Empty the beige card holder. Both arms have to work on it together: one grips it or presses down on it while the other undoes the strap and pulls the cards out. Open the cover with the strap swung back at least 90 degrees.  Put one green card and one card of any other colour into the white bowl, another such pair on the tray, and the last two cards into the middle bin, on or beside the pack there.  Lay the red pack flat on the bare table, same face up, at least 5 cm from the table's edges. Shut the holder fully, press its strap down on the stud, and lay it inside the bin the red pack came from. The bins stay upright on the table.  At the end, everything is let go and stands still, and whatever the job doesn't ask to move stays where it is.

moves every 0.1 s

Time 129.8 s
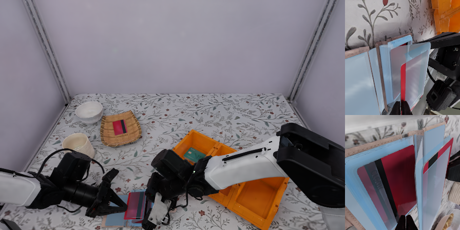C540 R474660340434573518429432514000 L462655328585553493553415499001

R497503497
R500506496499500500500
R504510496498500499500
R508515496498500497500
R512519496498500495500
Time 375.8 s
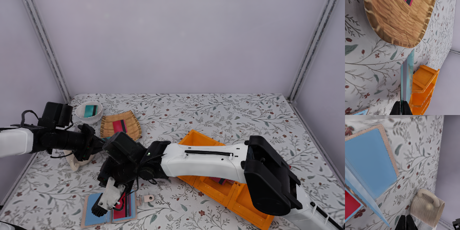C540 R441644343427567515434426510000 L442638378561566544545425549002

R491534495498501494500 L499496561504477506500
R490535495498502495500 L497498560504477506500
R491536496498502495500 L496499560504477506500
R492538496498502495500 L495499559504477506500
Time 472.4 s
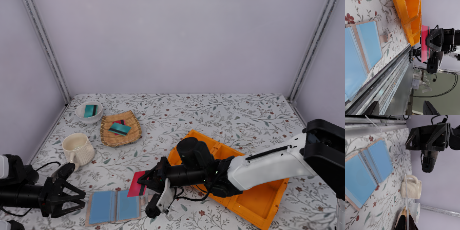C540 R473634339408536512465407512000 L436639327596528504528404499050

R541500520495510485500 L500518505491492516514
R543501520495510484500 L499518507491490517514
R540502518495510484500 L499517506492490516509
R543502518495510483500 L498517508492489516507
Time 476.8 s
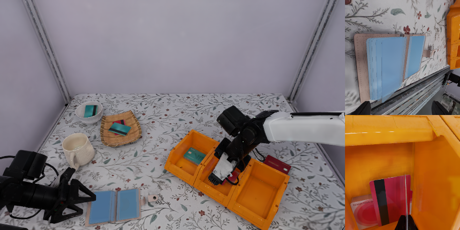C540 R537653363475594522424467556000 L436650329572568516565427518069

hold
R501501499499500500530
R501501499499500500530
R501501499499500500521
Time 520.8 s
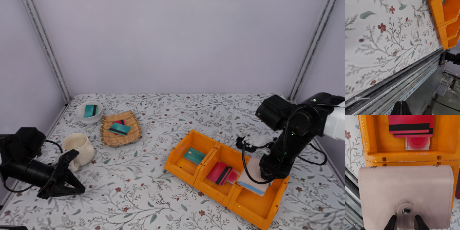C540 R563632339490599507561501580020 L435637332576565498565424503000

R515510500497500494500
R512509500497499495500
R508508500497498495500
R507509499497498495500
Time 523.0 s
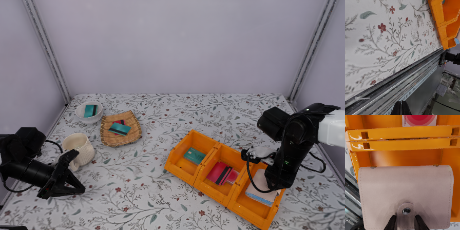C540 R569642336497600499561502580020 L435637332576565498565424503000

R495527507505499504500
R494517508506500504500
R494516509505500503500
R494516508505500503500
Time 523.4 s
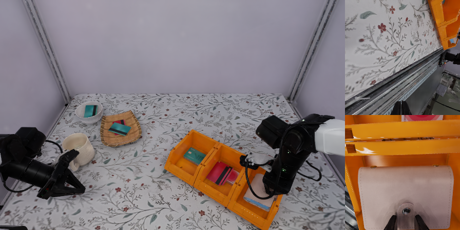C540 R569648337496600501560501580020 L435637332576565498565424503000

R495516507504500503500
R496516505503500502500
R495513506503500502500
R495512506503500502500
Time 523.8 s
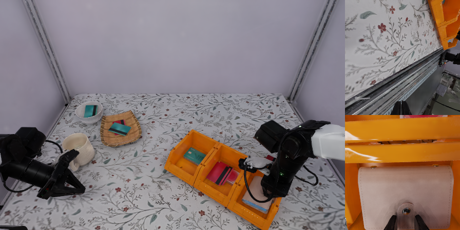C540 R569652337496600502560501580020 L435637332576565498565424503000

R496510505502500502500
R496510504
R496510504
R497512503
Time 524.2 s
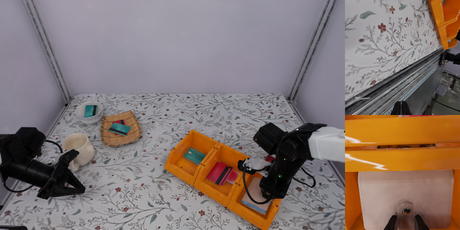C540 R569655337496600502560501580020 L435637332576565498565424503000

R497510503
R497507503
R496503504503500502500
R496502503
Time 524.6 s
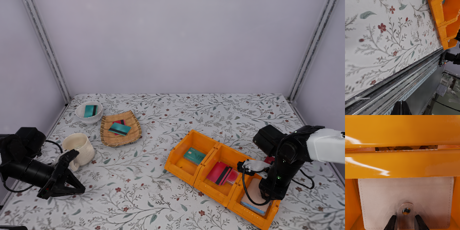C540 R568656338495600502560501580020 L435637332576565498565424503000

R497502502
R497501502
R497501501
R498501501
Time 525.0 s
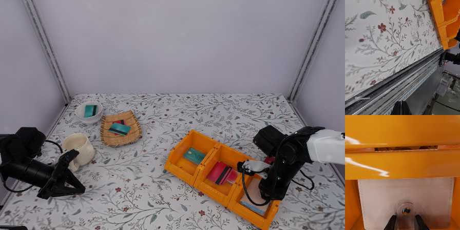C540 R568657338495600503560500580020 L435637332576565498565424503000

R498501502
R499500502
R499500502
R499500502
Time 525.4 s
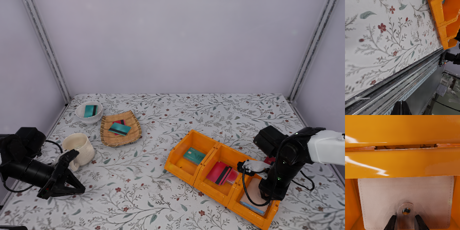C540 R568657338495600504560500580020 L435637332576565498565424503000

R499500502500500500521
R499500501500500500521
R499500500500500500516
R501500497
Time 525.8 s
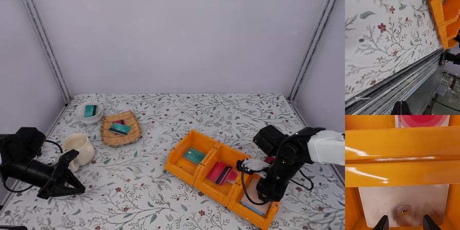C540 R568657339493600506560499580039 L435637332576565498565424503000

R502500496
R502500497
R502500496
R502500497
R502491497
R502482498
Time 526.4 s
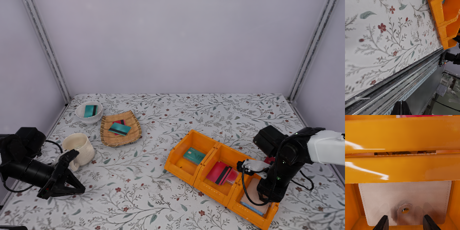C540 R568657338495600504560500580039 L435637332576565498565424503000

R500468499
R498455502
R498444502
R501440499
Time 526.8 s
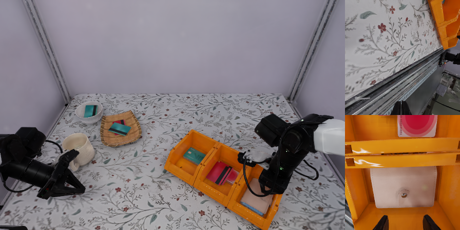C540 R567645340494600505560500580039 L435637332576565498565424503000

R503440496
R504441493
R505459492
R505476491
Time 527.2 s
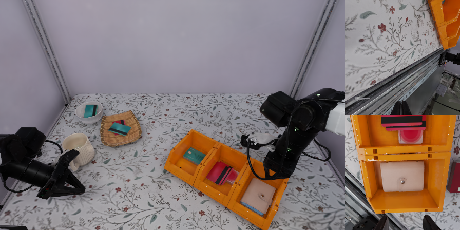C540 R567630340494600506560499580039 L435637332576565498565424503000

R505491491
R504494494
R501493498
R500493500
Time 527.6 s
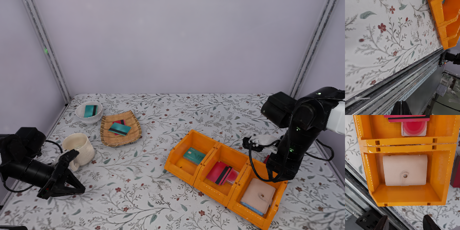C540 R568630338496600502560501580039 L435637332576565498565424503000

R499493501
R499494502
R499495502
R499498501
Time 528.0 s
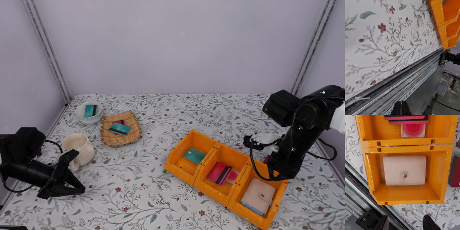C540 R568628338495600504560500580039 L435637332576565498565424503000

hold
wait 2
L500500500500500500540
L500500501500500500540
L500500501500500500530
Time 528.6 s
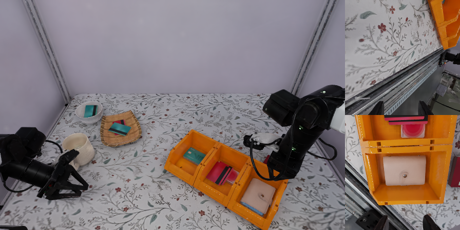C540 R568628338494600504560500580039 L435637332576565498565424503039

hold
hold
hold
hold
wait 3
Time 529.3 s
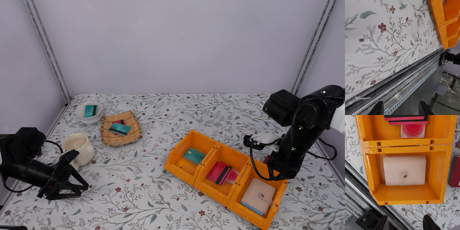C540 R568628338494600504560500580039 L435637332576565498565424503039

hold
hold
hold
hold
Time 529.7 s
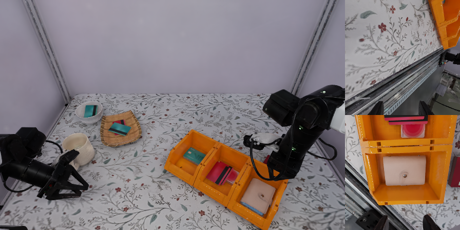C540 R568628338494600504560500580039 L435637332576565498565424503039

hold
hold
hold
hold
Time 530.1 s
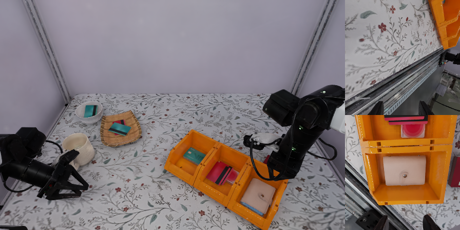C540 R568628338494600504560500580039 L435637332576565498565424503039

hold
hold
hold
hold
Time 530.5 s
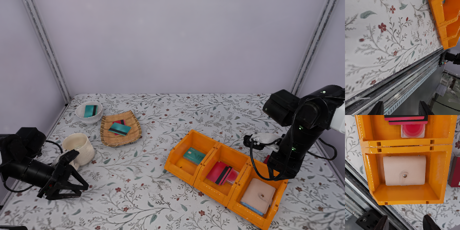C540 R568628338494600504560500580039 L435637332576565498565424503039

done
